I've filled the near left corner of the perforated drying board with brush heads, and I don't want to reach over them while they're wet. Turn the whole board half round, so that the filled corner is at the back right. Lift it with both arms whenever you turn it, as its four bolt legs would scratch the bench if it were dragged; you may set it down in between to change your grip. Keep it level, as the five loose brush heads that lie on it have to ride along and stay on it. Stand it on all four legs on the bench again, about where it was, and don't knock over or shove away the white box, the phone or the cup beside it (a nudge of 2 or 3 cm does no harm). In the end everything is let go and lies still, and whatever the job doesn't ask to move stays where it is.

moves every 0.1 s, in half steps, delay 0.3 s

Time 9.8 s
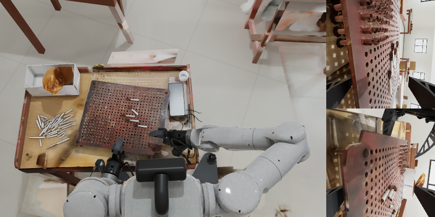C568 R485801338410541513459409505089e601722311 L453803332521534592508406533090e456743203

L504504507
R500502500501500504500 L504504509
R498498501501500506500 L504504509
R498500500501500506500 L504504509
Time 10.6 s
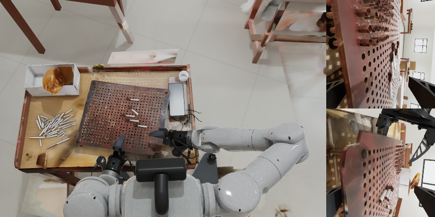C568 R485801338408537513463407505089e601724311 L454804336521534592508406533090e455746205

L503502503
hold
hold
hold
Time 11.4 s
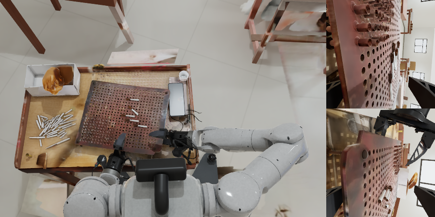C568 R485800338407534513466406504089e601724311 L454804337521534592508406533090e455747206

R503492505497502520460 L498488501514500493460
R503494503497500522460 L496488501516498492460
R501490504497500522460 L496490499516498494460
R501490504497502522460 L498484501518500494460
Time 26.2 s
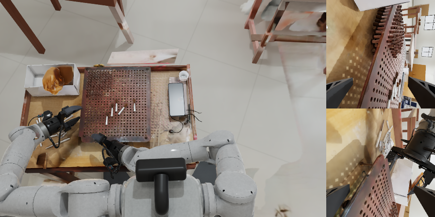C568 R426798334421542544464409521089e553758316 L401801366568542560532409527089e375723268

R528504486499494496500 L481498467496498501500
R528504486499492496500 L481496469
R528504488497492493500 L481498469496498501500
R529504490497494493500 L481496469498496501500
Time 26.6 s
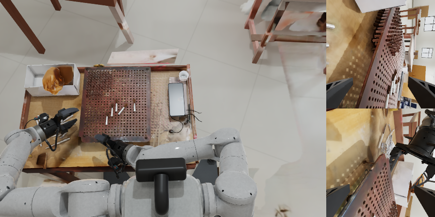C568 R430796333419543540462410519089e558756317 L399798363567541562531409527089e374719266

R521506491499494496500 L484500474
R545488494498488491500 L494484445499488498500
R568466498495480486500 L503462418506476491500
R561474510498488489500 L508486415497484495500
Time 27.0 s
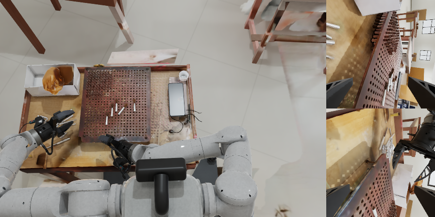C568 R434795331418544536460410518089e565752319 L396796359566541564530409527089e373711265

R539492516500496492500 L510506441494492499500
R531506507498494491500 L511500463499492498500
R530502511499496494500 L511502463499492498500
R532504512497496493500 L510500465500492498500
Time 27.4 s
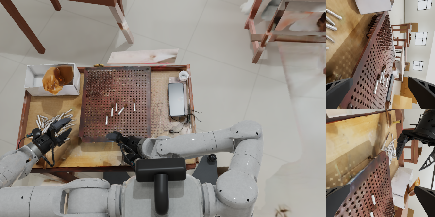C568 R444789332417549527453413515089e575744321 L397789348558533574522406525089e373698264

R531504509498496491500 L510500465499492498500
R530504513500498492500 L510500467499492498500
R526508510497496493500 L513502470500492500500
R528510513497496493500 L517506471498492500500
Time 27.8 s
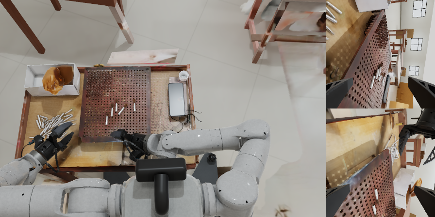C568 R449787334418551524451414514089e580741320 L400787343554530579517405524089e374694264

R531510516500498492500 L521508472499492498500
R531510516500498492500 L519506472499492498500
R528510513497498493500 L521508472499492498500
R529510515497498493500 L521506472500492500500
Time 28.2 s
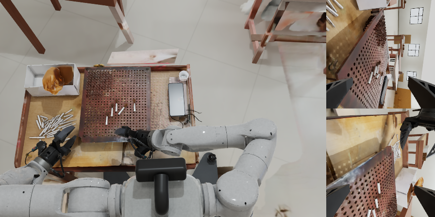C568 R454787337418553521448415513089e584737320 L404787339549528583515404523089e374692264

R529510515499496494500 L521506472499492498500
R523510514499498494500 L513508478
R521512515499500494500 L514510483498496500500
R523512516499498494500 L521512482500494500500
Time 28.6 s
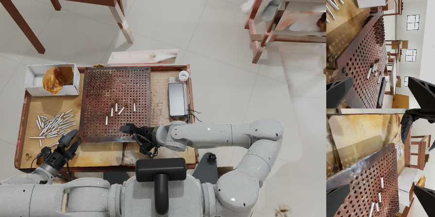C568 R458786339419555518446417512089e588734319 L408786335544525586512403522089e374692264

R526514521500498492500 L527514480499494498500
R525512522500498492500 L527514482499494498500
R526514521497498493500 L527514482498494500500
R525514522497498493500 L527514482496494499500
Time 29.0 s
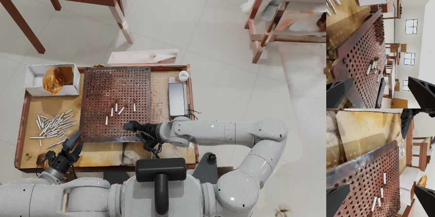C568 R462786342419557517444418511089e590732318 L412787333541524588511403521089e374694264

R525512522499498494500 L527514482497494497500
R521512517499500494500 L520514484
R519514517499500494500 L520514486498496500500
R520514519499498494500 L524514487498494500500
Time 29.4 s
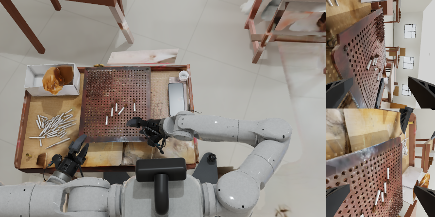C568 R465786346420558514443419510089e592730318 L417788331536523590510403521089e373697263

R523514526499498494500 L528516486497494497500
R521514525499498494500 L528516486496494499500
R521514525499498494500 L528516486496494499500
R521514525499498494500 L528516486
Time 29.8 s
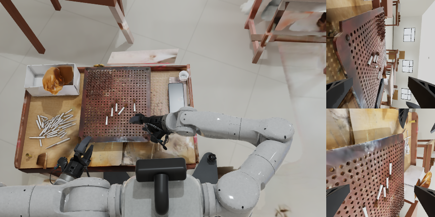C568 R468787349421560513441420509089e593729318 L422790330533522592508403521089e373701263

R521514525499500494500 L528518486496496499500
R518514519 L522516487
R516514518499498494500 L524516487496496499500
R517514523499498494500e496488507 L525516490496494501500
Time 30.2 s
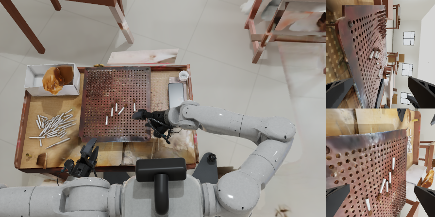C568 R471788354422561512440421509089e593727318 L427791329529522593508403521089e373706262

R516514526 L531516489496494499500
R516518520499496494500 L529516490497496497500
R516518518497496493500 L527516490497496497500
R514516520499498494500 L523514489496496499500
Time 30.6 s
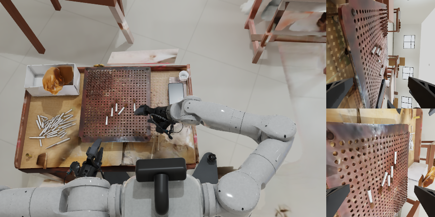C568 R473788359422562511439421508089e593726319 L432793328525523594507403521089e373711261

R512516517 L523516489494496499500
R513516515 L521514491
R513516513499498496500 L519512490496498499500
R508514508 L511510490
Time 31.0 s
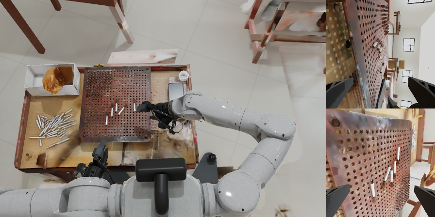C568 R475789362423563509438422507089e592725320 L437794327522523595506403522089e374716260

R506512508 L510512492
R506512508 L512512493496498501500
R510514511 L514512493
R508514510499498494500 L514510493
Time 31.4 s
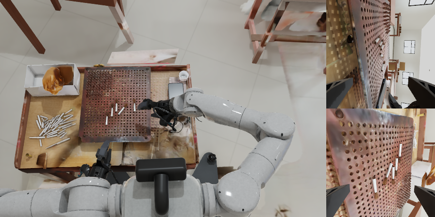C568 R476789364423563508437422506089e591725320 L440795327521523595505403523089e374719260

R508512508499498494500 L512510493
R508512508 L512510493498498500500
R508514508 L510510494
R506512508 L510510492
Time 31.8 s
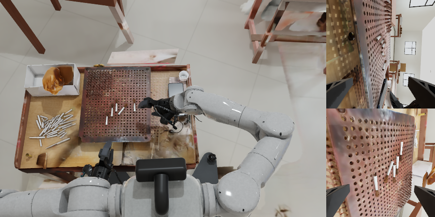C568 R476789366423564508437423506089e591724321 L442796327519524595505403523089e375722259

R507512506 L510512492496500501500
R508512508 L510512492
R508512508499498496500 L512510495496498499500
R508512508 L512510495e506514485
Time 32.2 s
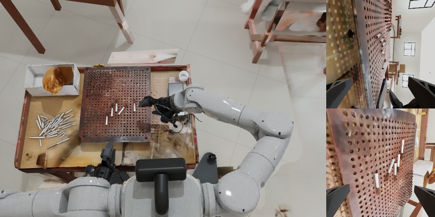C568 R477790368423564508436423506089e590724321 L444797327518524595505403524089e376725259

R506512508 L512510493e506512483
R507512506 L509512490
R505512503 L506510491
R506510501 L501508494
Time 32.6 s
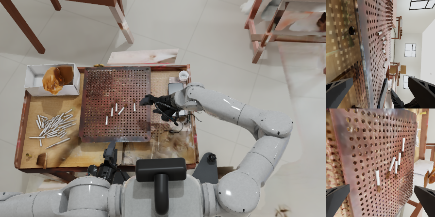C568 R478790370423564507436423506089e590724322 L446797327517524596504403524089e376727257

R504510499 L499508496
R504510499 L499506496
R504510499 L499506496
R506510499 L499508496
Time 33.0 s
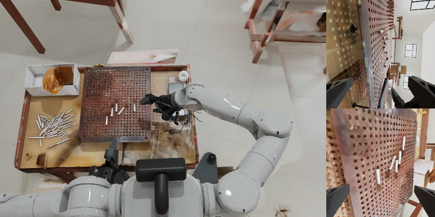C568 R478790370424564507436423505089e589724322 L446797327517525595504403525089e377727256

R504510499 L501506496
R504508499 L501504496
R502506499 L501502496
R502504499
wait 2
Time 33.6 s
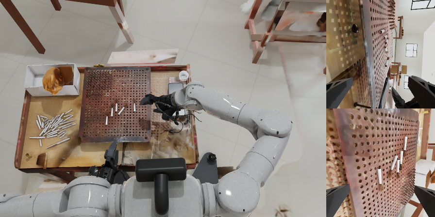C568 R478791370424565507435424505089e589725322 L446798326517526595504403525089e377728256

hold
R498514501 L501502504500496500500
R498524501500498498500 L502504509498494501500
R496528501 L505502512498494500500
R495528503 L507498514500494498500
R495530503 L505500514499494498500
R495528503500498502500 L505500514
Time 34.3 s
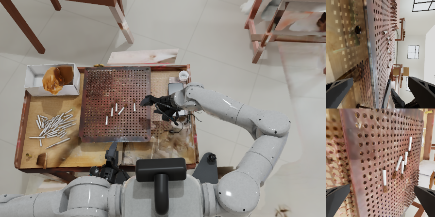C568 R478795371425566507434425505089e588726322 L447799327514527595505404527089e377729256

R497522503 L505496514500496500500
R489518504499498504500 L506498518500494500500
R477514503501498506500 L509498521499494498500e510520486
R471514501500500508500 L507498524499492498500e512520484
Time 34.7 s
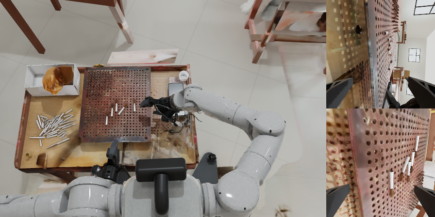C568 R478801371425565506435424504089e585729323 L447800329511529595504404529089e378732256

R473512502500500508500 L506502520498492500500
R479510503501500506500 L508502516498494500500
R485504505500502510500 L505496522
R489500504501502515500 L504496528
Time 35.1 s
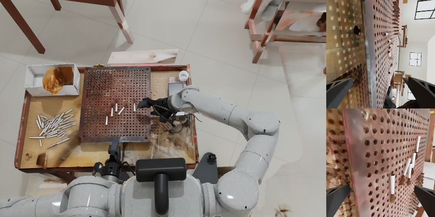C568 R473804371421562505439421503089e582732324 L448801332506531595503405531089e380735254

R493498504501500515500 L503496530
R493498503501500513500 L502496527e508512494
R493498504502502511500 L501496523e507510489
R493498503502500511500 L500502516
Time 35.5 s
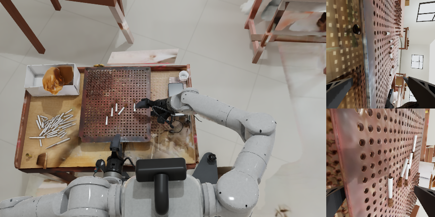C568 R470805372416555505445416503089e581734323 L449801336505531595502405531089e381738255

R495496505502500511500 L501504515
R495496503500502510500 L500500516
R495496503500502508500 L500500516
R495496503501500506500 L502500517
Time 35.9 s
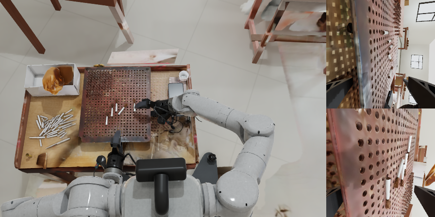C568 R469805372413548506452412502089e580737322 L449801340505531595502405531089e382739254

R495494503501500506500 L500500516
R495494503501500506500 L501498513e507510487
R497496503501500506500 L499498512e508510485
R497496503501500506500 L498504508
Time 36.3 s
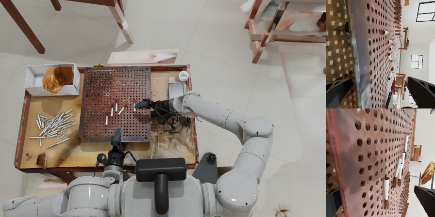C568 R469805372410544506456410503089e580738322 L449802342505531595502405531089e383740254

R495496503501500506500 L500504510
R495496503500500508500 L501500513
R496496501500502508500 L501500513
R498498501 L502500511e509510490
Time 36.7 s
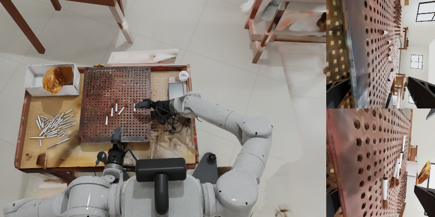C568 R468805372409541506459409502089e580739322 L449803344505531595502405531089e383741253

R497496503503500505500 L501500513e509510488
R497494505503500507500 L498502510
R497496503501500506500 L500502508
R496496501 L501500506
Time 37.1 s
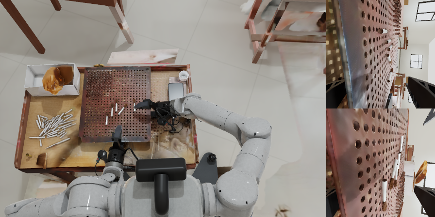C568 R468804372407537506463407502089e579740321 L450803346505531595502405531089e384742253

R498496501 L501498504
R498496501
R500496502
R500496502
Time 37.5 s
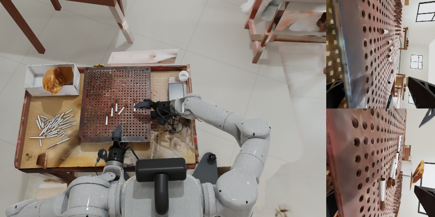C568 R467804372407535506465406502089e579741321 L449803347505531595502405531089e385743252

hold
hold
hold
hold
R500496502498502508460 L498494501507498497460
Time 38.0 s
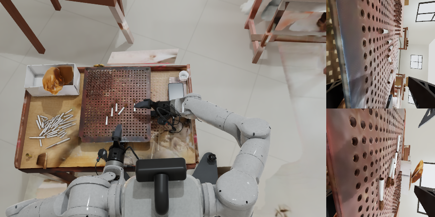C568 R467804372406534506466406502089e579741321 L450803347505531595502405531089e385743252

R500492502498502516460 L496490501514498495460
R501492502497500520460 L497492497516498494460
R499486504497500522460 L497492497518498494460
R499488504497502520460 L496488499518498494460e520516470
R498488501498502518472 L496488499518498494472e520516470
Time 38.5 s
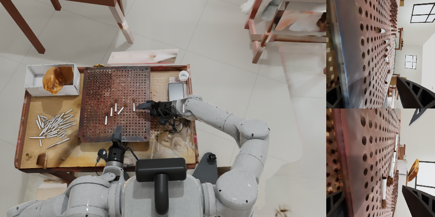C568 R468803372403525506475403503044e578743320 L449801347505523597499403523044e386745250

R498490501498500518489 L494488499518498494490
R500494500498500518490 L495496497514498495494
R501500502498500510493 L497496497509500498495
R503502505500500502495 L498494500504500499495
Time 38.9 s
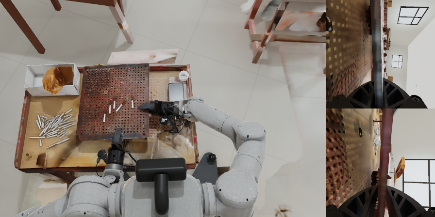C568 R468799373401510506490401505007e575746319 L449798348505509599494401509006e389748246

R505480505503502503495 L500472500507500504495
R507460504506502508495 L502454499510500509495
R509450504510502511495 L505444497514500511495e499494485
R510450502511502513495 L507444497514500510495e504496482
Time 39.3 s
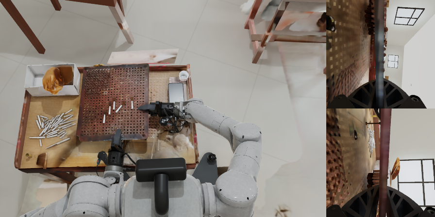C568 R467800372400507506494400506006e574748319 L448799347505507600493400507006e391749244

R507456504506502508495 L504450499511498505495
R504460507 L501454502506500501495
R502470509 L499466504
R502482509 L499476504506500501495e501498494
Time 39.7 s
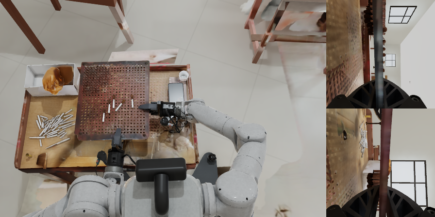C568 R469792371400500506500400501006e577746318 L450791346505502600499400502006e390747243

R502490509 L500484502e504502491
R502490509 L500484502
R502490509 L500484502
R502490509 L500484502
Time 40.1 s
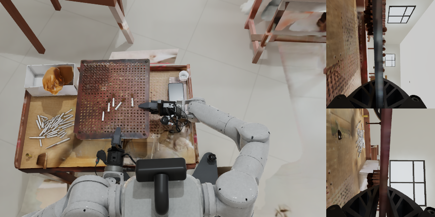C568 R469790371400500506500400501006e579745318 L449789346505502600500400502006e390746242

R502490509 L500484502
R503494507 L500488502
R503498505 L500492500
R505500505 L502494500
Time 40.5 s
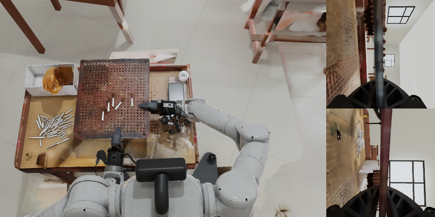C568 R468789371400500506500400500006e579745318 L449788346505501600500400501006e390746242

R505500505 L502496500
R503500505
R503500505
R499500496 L492496498502506500494
R495500485 L484496496500512500494
R493502476 L479498493500518502494
R493506470 L475498492500520502494
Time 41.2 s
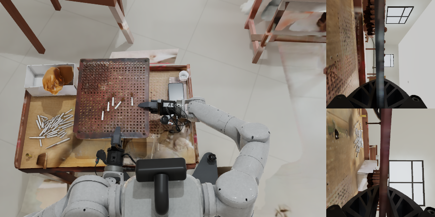C568 R468788371400499507501400500006e579745318 L449787346506500600500400500006e388744242

R493506468498500501495 L475498494500520502494
R494506466 L475500494499520504494
R492506465 L477500494499518504494
R492506463 L475500494500518502494e479454520
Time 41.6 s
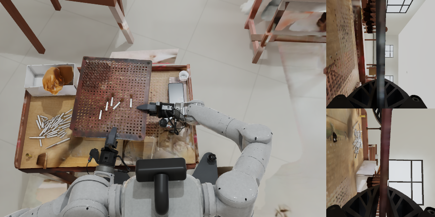C568 R467787367400498508502400500006e581745316 L445786345520500598499400500007e382735245

R492508465496498499495 L477502494500518502494
R492508463 L479502495499516504494
R490506463 L479500495499518504494
R491506459498498500495 L477500494500520502494
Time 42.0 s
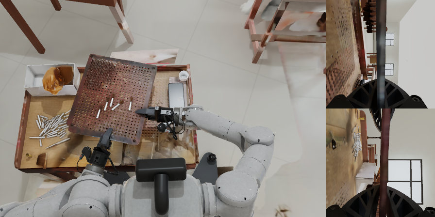C568 R466787362400498508502400501006e583746315 L441786343533500594500400500007e377726250

R491506461 L478500497500518502494
R491508461498498500495 L480502499500516502494
R489508460 L478502499500516502494
R487506458 L478500499500518502494
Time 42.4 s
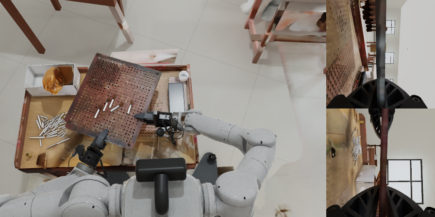C568 R464787357400498509503400501005e585746313 L438786342545501589501400501007e375718255

R487504460 L477498501501518502494
R487504460498498500495 L479498503501518502494
R485504459 L479500503501518502494
R483504459 L478498505501518502494
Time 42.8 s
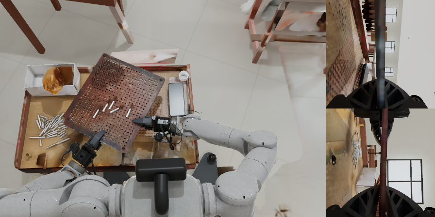C568 R462787352401498510503400501006e586747311 L434786341557502582502400501007e374714259

R484504461 L480498506502514500493
R483504461 L480496508502516500494
R481504460500498500495 L477496509500518500493
R479502460 L476496513502518500493
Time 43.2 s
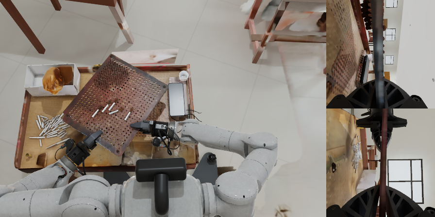C568 R460787347401498511502400502006e586748310 L431786340568502574503400501007e373714260

R482502465 L481494512502512499493
R477500466 L479494518502508499493
R472500462 L475494521502508499493
R471500458498496501494 L474494525502508499492
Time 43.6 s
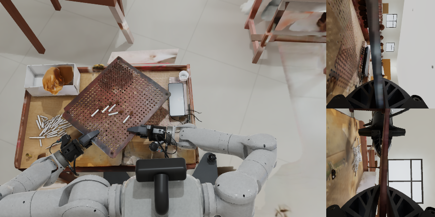C568 R458788343401498512502400501006e586749309 L429786340577503563503400501008e374716259

R476500461 L480492522
R474498463498498501494e488504505 L477490527
R466498461498502501494e485510505 L474490533
R463498458498502501494 L471488536
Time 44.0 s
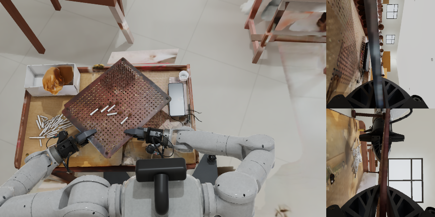C568 R455788341401498514502400501006e584751309 L426787342582503557503400501008e375721258

R469498458498498501494 L479488530
R468498460498502501494 L480488530504498499493
R465498465498510501494 L480488534
R463498466498512501494 L478486540503496497493
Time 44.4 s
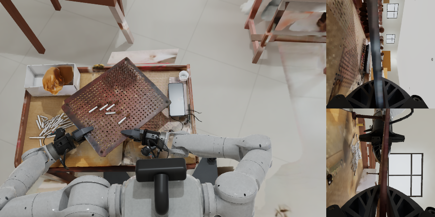C568 R451788340402498520502400501006e582753309 L422787345582503557503400501008e376724258

R464496469498508501494 L481486537503496497493
R464498471498508501494 L481488537505496497493
R463498473498510501494 L481488539505498497493
R463498473498512501494 L483488539
